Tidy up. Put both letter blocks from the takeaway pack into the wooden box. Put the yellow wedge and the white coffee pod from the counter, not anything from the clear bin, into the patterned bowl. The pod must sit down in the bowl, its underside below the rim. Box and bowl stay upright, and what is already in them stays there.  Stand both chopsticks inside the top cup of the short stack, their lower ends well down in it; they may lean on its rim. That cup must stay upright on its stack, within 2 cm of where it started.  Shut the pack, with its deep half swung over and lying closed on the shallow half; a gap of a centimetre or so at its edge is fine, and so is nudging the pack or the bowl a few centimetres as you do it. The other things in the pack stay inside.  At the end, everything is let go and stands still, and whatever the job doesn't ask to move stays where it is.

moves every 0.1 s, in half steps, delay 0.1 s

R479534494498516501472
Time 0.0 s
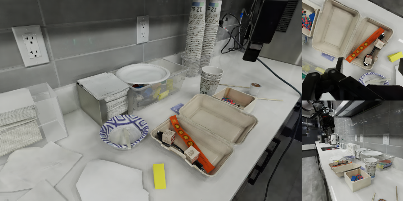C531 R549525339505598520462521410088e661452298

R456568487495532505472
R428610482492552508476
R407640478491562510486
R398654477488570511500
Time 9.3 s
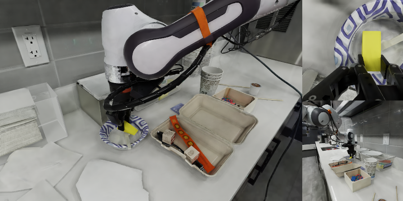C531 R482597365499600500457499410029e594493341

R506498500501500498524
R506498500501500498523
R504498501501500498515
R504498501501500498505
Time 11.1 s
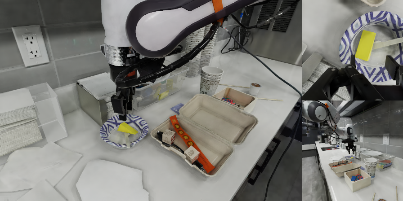C531 R486583364501600501486501401052e600485340

R589498473498422501500
R585502472499422504500
R583502472500422506500
R583504472500422506500
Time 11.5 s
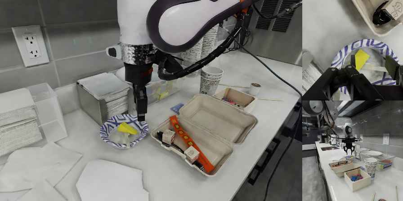C531 R498583362503600499525499403052e607478340

R583504472500422506500
R583506472500422508500
R580506473500422508500
R577512472500422508500
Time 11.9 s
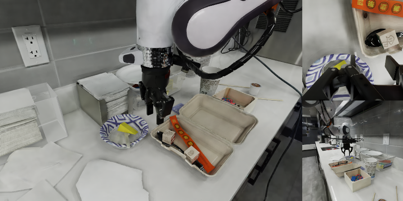C531 R509584359504600499561497421052e615471340

R574516473500422508500
R550512477500444508500
R530506483500468508500
R510500486499486510500
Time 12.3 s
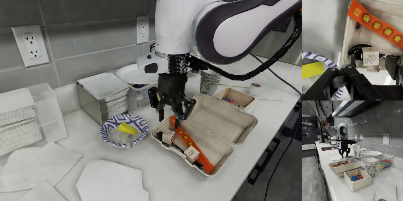C531 R519586356505600500582496443052e621467338

R499498489499492510500
R494496490499496510500
R493496490497498510500
R494496492498500508500
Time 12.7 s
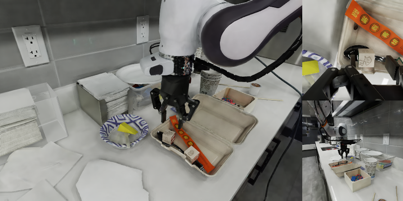C531 R519586356503600501584498446052e622466337

R497498495498500506500
R497498495
R499498496
hold
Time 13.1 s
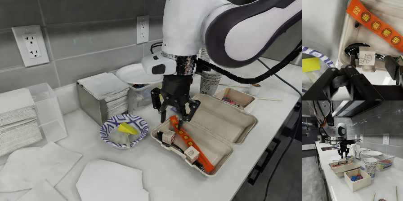C531 R519586355500600500584500446052e623465337

hold
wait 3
R495516495
R493530490
R491544489
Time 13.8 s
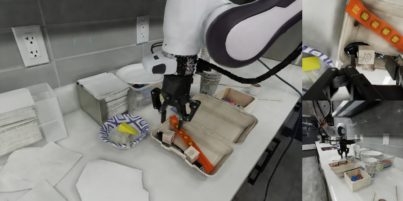C531 R519586355500600500584500446052e623465337

R490556493
R490558499
R489556503
R489548503
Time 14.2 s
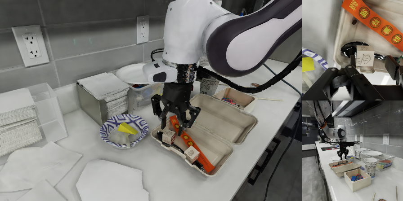C531 R519592353500600499585499447052e622467338

R489542503
R489530503
R489522503
R489518503
